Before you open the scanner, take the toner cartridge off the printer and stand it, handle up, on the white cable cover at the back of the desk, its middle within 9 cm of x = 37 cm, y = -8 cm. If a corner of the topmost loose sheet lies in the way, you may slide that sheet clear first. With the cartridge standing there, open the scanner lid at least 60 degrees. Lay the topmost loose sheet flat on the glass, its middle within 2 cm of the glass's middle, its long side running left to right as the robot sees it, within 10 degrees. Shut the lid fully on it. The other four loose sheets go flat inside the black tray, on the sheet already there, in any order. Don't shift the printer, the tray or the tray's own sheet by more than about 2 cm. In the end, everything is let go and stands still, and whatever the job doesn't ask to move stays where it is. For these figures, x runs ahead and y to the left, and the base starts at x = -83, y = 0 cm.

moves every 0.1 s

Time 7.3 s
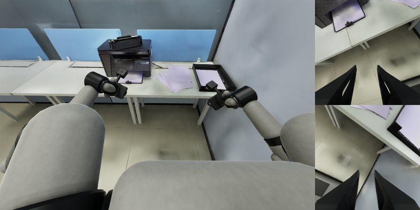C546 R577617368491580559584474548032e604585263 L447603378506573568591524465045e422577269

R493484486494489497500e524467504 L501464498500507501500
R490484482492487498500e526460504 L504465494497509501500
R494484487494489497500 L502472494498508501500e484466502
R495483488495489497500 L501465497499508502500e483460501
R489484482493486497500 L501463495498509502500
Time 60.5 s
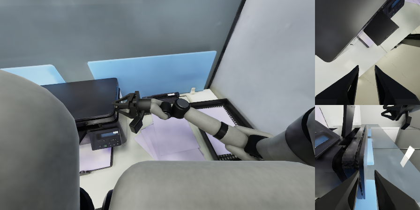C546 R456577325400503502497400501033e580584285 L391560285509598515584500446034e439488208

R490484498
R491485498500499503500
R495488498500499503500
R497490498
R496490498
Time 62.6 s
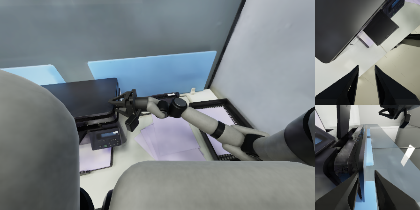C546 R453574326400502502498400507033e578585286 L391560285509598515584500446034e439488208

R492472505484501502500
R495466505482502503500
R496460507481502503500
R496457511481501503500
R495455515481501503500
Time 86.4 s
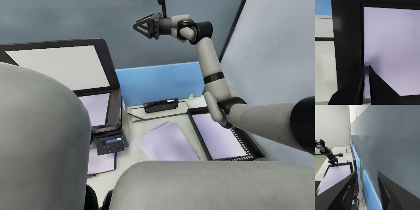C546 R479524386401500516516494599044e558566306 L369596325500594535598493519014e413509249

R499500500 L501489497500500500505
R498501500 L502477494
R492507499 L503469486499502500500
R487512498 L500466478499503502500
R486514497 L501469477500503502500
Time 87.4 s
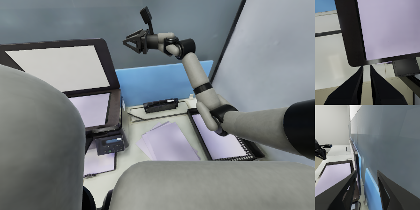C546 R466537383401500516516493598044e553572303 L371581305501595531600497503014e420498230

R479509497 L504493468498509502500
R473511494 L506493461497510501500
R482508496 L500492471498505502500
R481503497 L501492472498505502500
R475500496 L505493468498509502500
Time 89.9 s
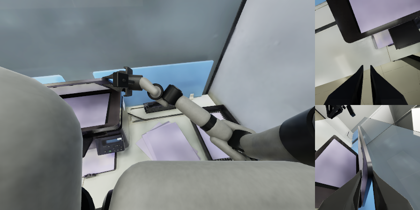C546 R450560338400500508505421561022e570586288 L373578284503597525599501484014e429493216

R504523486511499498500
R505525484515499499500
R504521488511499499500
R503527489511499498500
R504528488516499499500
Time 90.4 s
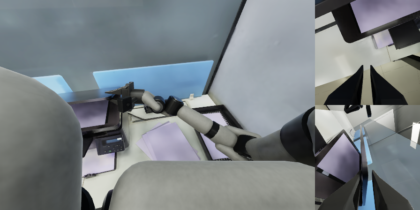C546 R452570331400499506503408540022e574588284 L373578284503597525599501484014e429493216

R504522491511499499500
R503527491511499498500
R503529491516499499500
R502522495510499499500
R501519497507500499500
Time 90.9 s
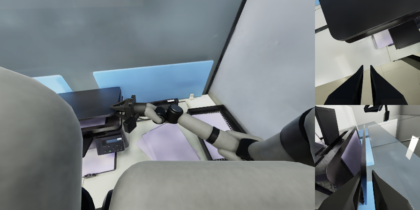C546 R453584326400501504500402521022e576589282 L373578284503597525599501484014e429493216

R501517498510500500500
R503519497511499500500
R504520498509499499500
R510511501506499500500
R517505503
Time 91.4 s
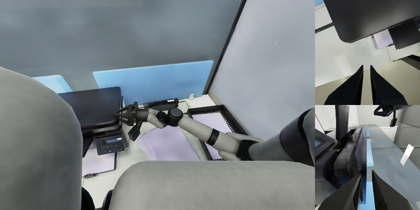C546 R455591324400500502500400506022e577589281 L373578284503597525599501484014e429493216

R522504505502500500500
R524502508
R529499508501501499500
R535499509501500498500
R533499509
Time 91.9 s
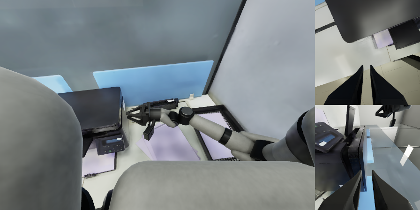C546 R469593327400502502498400504022e586585279 L373578284503597525599501484014e429493216

R531499506501498491500
R530498501501496484500
R532498502503495480500
R532500502504496480500
R532500501504496479500
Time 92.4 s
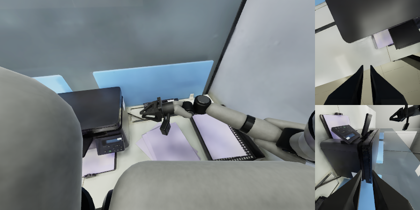C546 R484594327404529496471404500022e598570282 L373578284503597525599501484014e429493216

R532499501503495480500
R532499501503495480500
R532499501503495480500
R530498499502496480500
R527498500501498481500
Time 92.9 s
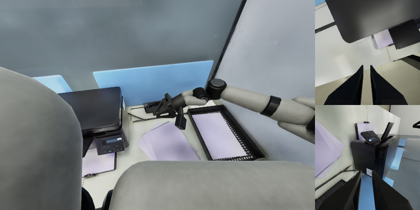C546 R499595326421560490440420493022e605552283 L373578284503597525599501484014e429493216

R523500499499502483500
R520500499498505485500
R515502499496510487500
R512502500495513489500
R509503498494516490495
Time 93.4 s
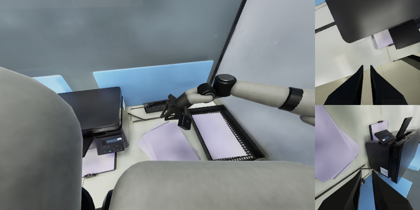C546 R506597323436576494424436507021e609542280 L373578284503597525599501484014e429493216

R509504498493517490495
R508504497493518491495
R507504498493518491500
R507504496492517491500
R507504497492517491500
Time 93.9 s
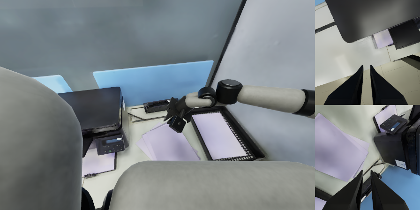C546 R509600322446584501421450535016e611537277 L373578284503597525599501484014e429493216

R507504497493518490495
R507504496493518490495
R507503495492517491500
R506503495492517491500e493485506
R505503495493517491500e490484509
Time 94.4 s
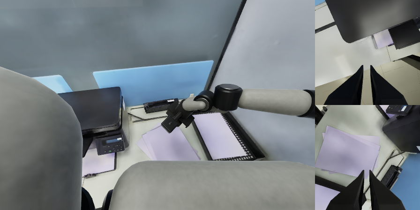C546 R514604318464593502432472567011e610534277 L373578284503597525599501484014e429493216

R504501497494516491500
R504501499494517492500
R503503493492516492500
R501501494495509495500e490490510
R501500496496508495500e489487510
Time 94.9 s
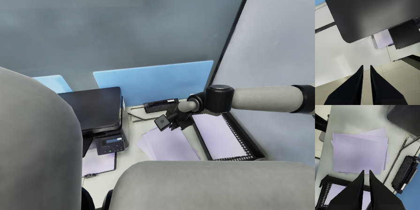C546 R516606316476597500448487584011e605532282 L373578284503597525599501484014e429493216

R504501499496511494500
R503501500496511494500
R502502497495511494490
R504503496494513493490
R503502496494511494500e487496512
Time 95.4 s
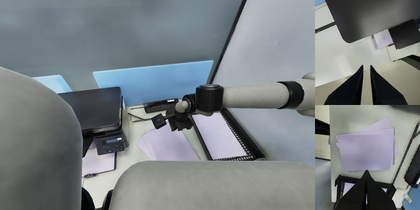C546 R518608314486599496465499594000e601532287 L373578284503597525599501484014e429493216

R500500497496505497500e492493507
R500497503
hold
hold
hold
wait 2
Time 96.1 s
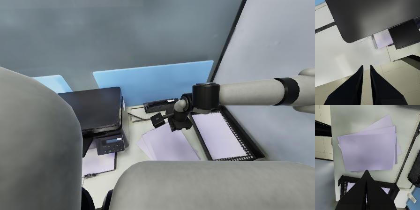C546 R518608315487599495467501595000e599531289 L373578284503597525599501484014e429493216

hold
hold
R506507511501500498500
R512515523502499497500
R515519529502499496500
R509511520501499497500
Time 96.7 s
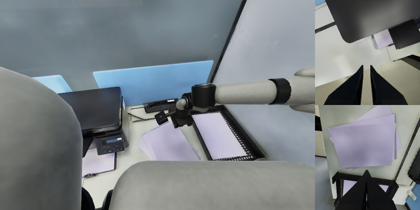C546 R523614323492600496469501595000e598531290 L373578284503597525599501484014e429493216

R508512519501498497500
R510515523502497497500
R514519528503498496500
R510513518501499497500
R507513516500498497500
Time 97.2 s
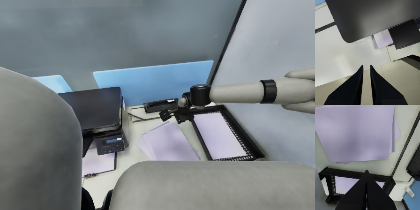C546 R529621334498600499468501595000e596533292 L373578284503597525599501484014e429493216

R509516523501497497500
R514520528502498496500
R510514518501499497500
R507513518501498497500
R508516522502497497500
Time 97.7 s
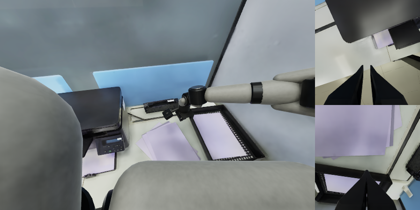C546 R535630345505600501466501594000e593537294 L373578284503597525599501484014e429493216

R513520527502498496500
R507513518
R503517514501498499500
R502525514501498499500
R505531514501499498500
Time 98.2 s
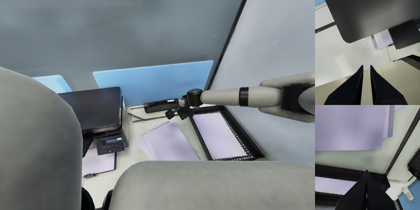C546 R541641354510599503465501594000e588543297 L373578284503597525599501484014e429493216

R502519508
R496515504
R496515505
R497517504
R498516500
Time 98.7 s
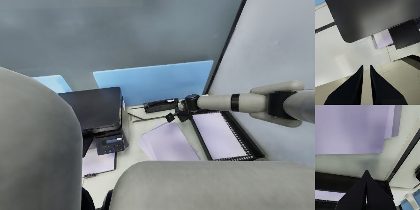C546 R542650355511599503465501594000e585550298 L373578284503597525599501484014e429493216

R497511502
R497508503
R497506503
R497507501
R497506502
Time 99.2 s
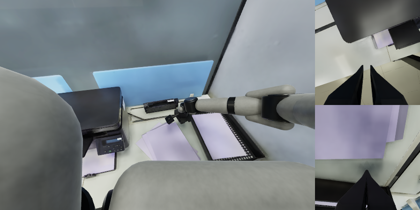C546 R541654356511599503465501594000e583553298 L373578284503597525599501484014e429493216

R498506502
R498504502
R498501502
R498499502
R498499502
R498499502
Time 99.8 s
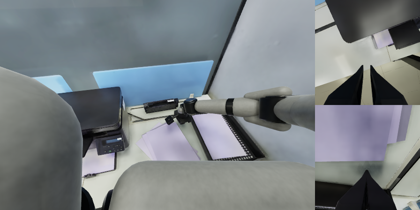C546 R541656356510599503465501594000e583554298 L373578284503597525599501484014e429493216

R498499502
R499499501
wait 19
R500500500
R500502500
R500503500
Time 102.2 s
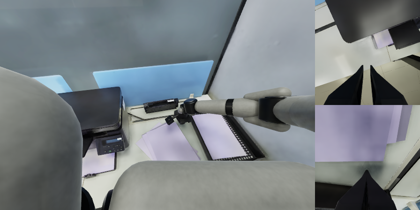C546 R541657357510599503464501593000e583555298 L373578284503597525599501484014e429493216

R498503499
R497502499
R497502500
R498503500499499500500
R500500500500500500500
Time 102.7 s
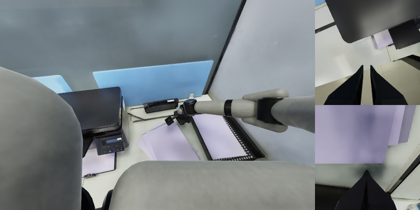C546 R541658357510599503464501593000e582556298 L373578284503597525599501484014e429493216

hold
hold
R500498499
R500497498
R500497498
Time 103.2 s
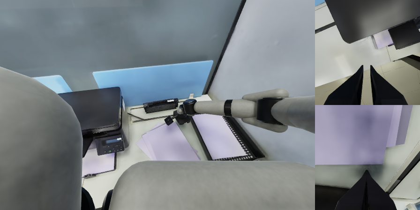C546 R540658357509600504463500593000e582556299 L373578284503597525599501484014e429493216

R502498499
R502499499
R502500499
R502502499499500499500
R492503500499496499500
R481504501499492500500
R472502501500489500500
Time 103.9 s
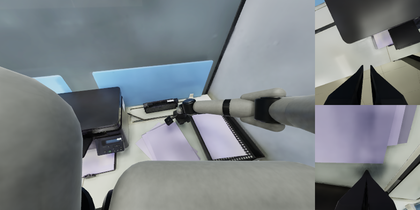C546 R540658358512599503461502592000e580556299 L373578284503597525599501484014e429493216

R465504500500488502500
R500500500500500500500
R500500500500500500500
R502504500
R502502500
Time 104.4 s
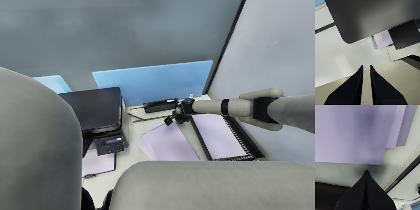C546 R540658358513599503458503591000e580556300 L373578284503597525599501484014e429493216

hold
R498500499
R497500499500499501540
R495500499500499500540
R491500499500498500540
R486502499500496501520e493502502
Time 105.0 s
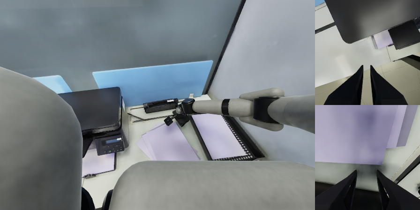C546 R540658357513599503458503591045e580556300 L373578284503597525599501484014e429493216

R488501500500496501506
R482503501500494500500e489504503
R479501501500494501500
R485503497499496502500
R487504498499496501500
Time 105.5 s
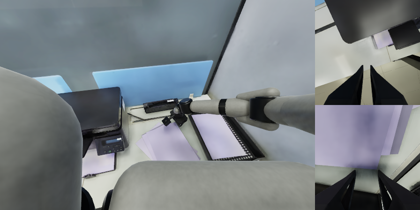C546 R536658359513599504454503589047e578556300 L373578284503597525599501484014e429493216

R486501498499496501500
R486498497500496501500
R484496496500496502500
R485499497500495502500
R490501500500497501500
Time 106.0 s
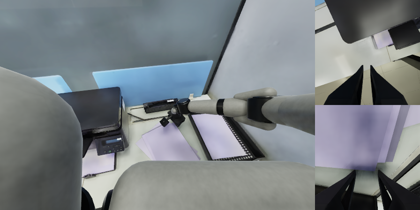C546 R532658358512599505449502586047e576556301 L373578284503597525599501484014e429493216

R490502500500496501500
R490504500500496500500
R491503500500497500500
R487500499500496501500
R484498498500495502500
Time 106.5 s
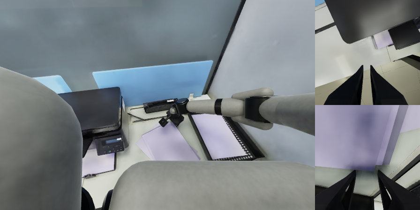C546 R530658359512599505446502584047e575557301 L373578284503597525599501484014e429493216

R485496497500495502500
R488497497499496501500
R489500499499496500500
R490502500500497500500
R491503500500497500500
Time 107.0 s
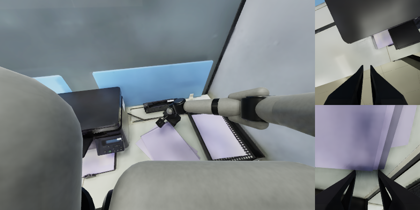C546 R525658358510599506442501581047e573557302 L373578284503597525599501484014e429493216

R490504499500496501500
R491503499499497501500
R488500498500496501500
R485499497500495501500
R483502497500495501500e491503501
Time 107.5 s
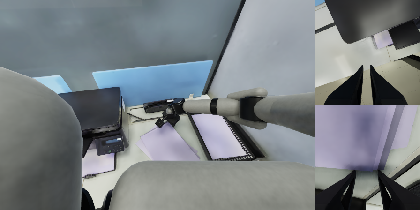C546 R523658359511599506439502579047e572557302 L373578284503597525599501484014e429493216

R482502498500495501500
R486504497499495501500
R491500498499497501500
R485504498499494501500e489504501
R482499499500494501500
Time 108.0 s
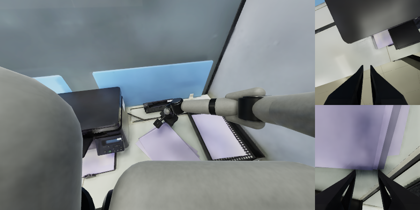C546 R520657358510599506437501577047e570558302 L373578284503597525599501484014e429493216

R481504499500493501500e487504502
R480502498500494501500
R484500496499495501500
R490501498499497501500
R492503499499497501500
